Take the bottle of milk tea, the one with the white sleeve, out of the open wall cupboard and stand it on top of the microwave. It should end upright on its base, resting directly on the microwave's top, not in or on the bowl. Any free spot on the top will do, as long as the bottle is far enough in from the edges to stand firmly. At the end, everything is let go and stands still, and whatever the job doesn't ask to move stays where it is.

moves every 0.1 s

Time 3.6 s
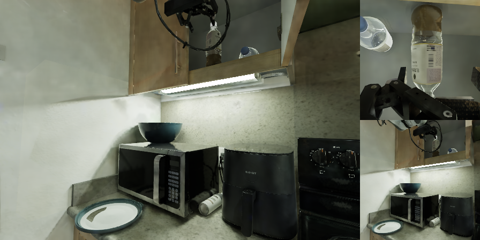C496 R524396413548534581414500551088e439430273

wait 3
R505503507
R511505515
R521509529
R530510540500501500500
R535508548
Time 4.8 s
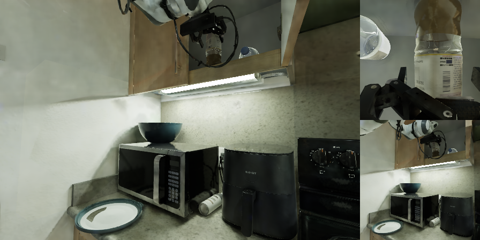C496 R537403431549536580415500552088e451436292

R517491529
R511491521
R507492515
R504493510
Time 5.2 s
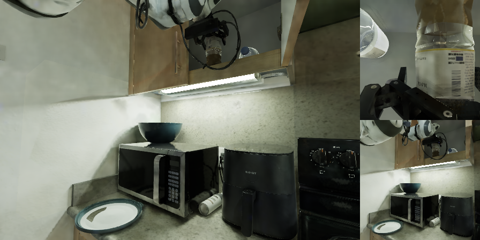C496 R541402438549536580415500552088e457442301

R501494506
R500495504501500499460
R499497502501500499460
R498498502500500499460
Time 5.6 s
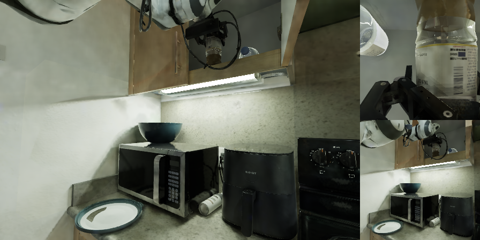C496 R542401439549535580415500552071e458443303

R498498501500500499460
R498499501500500499460
R498499501500500500460
R498495501500500500460
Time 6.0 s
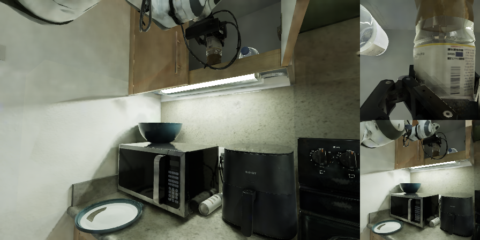C496 R542401439549535580415500552066e458443303

R498491501
R498485501
R499480501
R500483501
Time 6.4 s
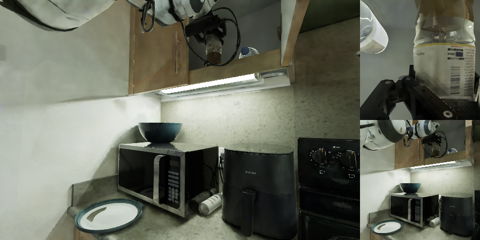C496 R542398439549536579415500552066e459445306

R500487502
R501492502
R500495502
R500496501
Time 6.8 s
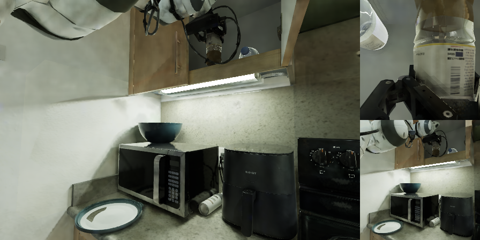C496 R542396440549535580415500552066e461447308

R499496500
R499497499
R499498499
hold
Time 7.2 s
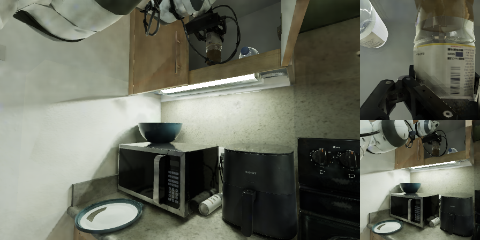C496 R542395440549535580415500553066e461447308

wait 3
R495500493
R491500485
R482500472
R474499459
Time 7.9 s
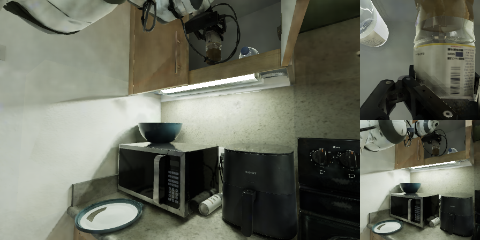C496 R541395438550534580415500553066e460446306

R465502445
R458507435
R451523433498498501490
R446540436498498501490
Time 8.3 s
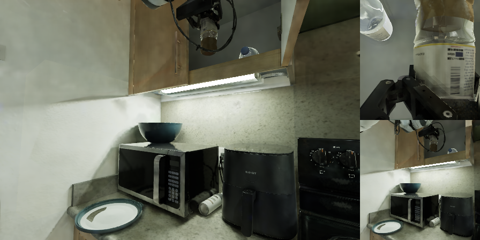C496 R532389423550531581415499552066e448434287

R445569452497496501490
R446597468496495501490
R451616488495494501490
R455620500496493501490
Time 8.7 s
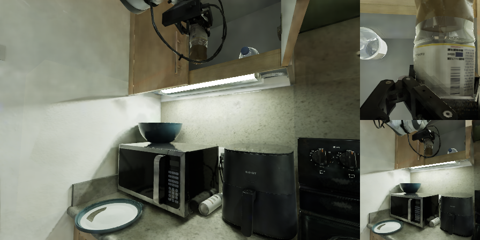C496 R520408416546534582413498549066e438430270

R458608506498493499490
R459594508499493498490
R460585509500493498490
R461580510501493498490
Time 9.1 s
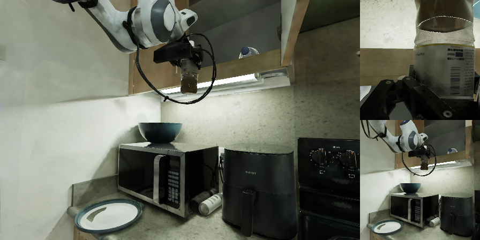C496 R511438421541536584410499544066e436430268

R464577514501493498490
R468577518501493497490
R474575526501494497490
R480574533501494496490
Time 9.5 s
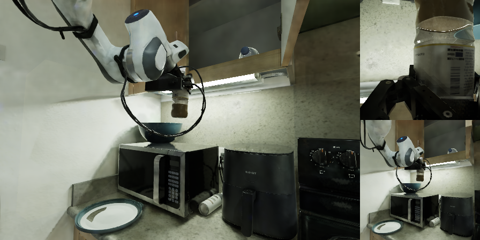C496 R502462427536537586408497539066e438430273

R489565540502495496490
R495556545502495496490
R503541549502497496490
R509527552502498497490
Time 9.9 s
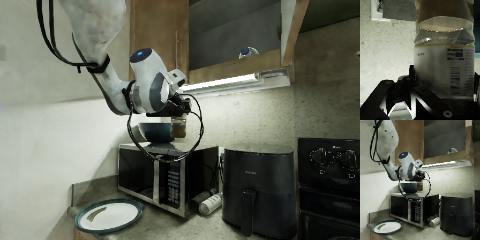C496 R501480437534537586407499537066e443433286

R510516550503498497490
R509512547504498497490
R507512536504498498490
R504515527503498498490
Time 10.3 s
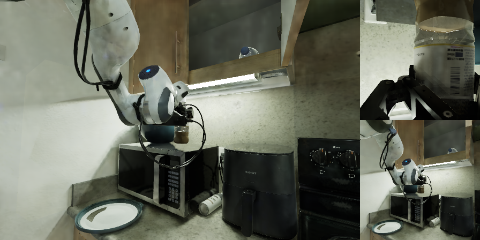C496 R505489450534537587407500536066e447439300

R501514518503498498490
R499512511503498498490
R498508506503499498490
R497506504503499499490
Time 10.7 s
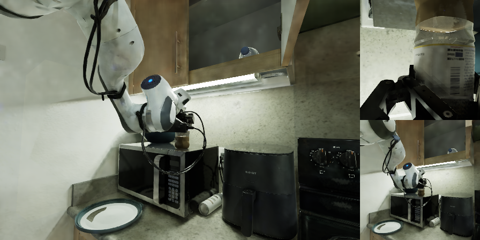C496 R506494453533536587407500536066e448441304

R497506502
R497508501
R497508501
R497509501
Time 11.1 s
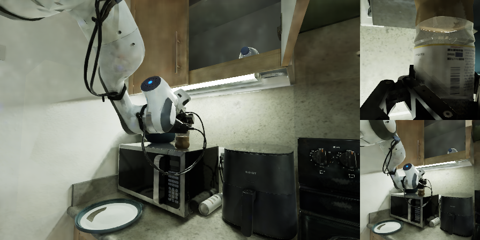C496 R506494453534535588407500536066e449442305

R497509501
R497509500
R497509500
R497509500
R497509500
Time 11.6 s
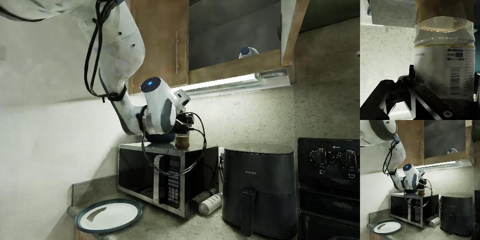C496 R506494453534534588407500536066e449442305

R497509500
R497509499
R498509499
R498509499
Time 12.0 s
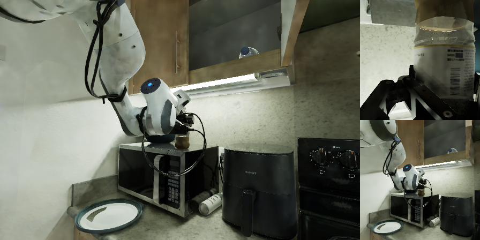C496 R506493454534533588407500536066e449442306

R498509499
R498505499498499500522
R498501499498499500522
R498501499498499500522
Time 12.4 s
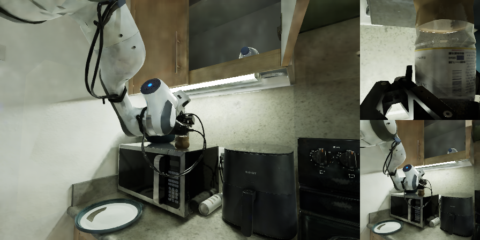C496 R505495454533533588406500535078e449442306

R498498499498499500514
R497494491498500500505
R495491484497500500500
R490489471495500501500
